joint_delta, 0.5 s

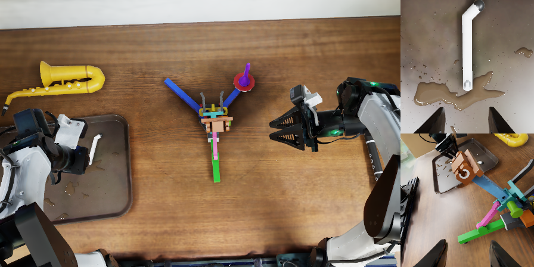R joints -11 101 70 -77 -69 -84, 295 -145 197, 6 94 -34, 91 -20 -37, 34. L joints 23 89 52 -41 10 32, 283 335 69, 25 -9 -97, -17 -99 5, 34. Camera 27 35 890, 36 -1 -93, -4 -100 0

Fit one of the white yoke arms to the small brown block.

L486536476564491486499
